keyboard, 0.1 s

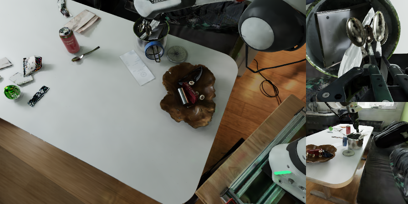R -36 654 776, -10 95 28, -92 -20 33, 12. Camera 803, -1 89 45, 100 1 0

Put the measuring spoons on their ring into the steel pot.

> a1 f2 x12
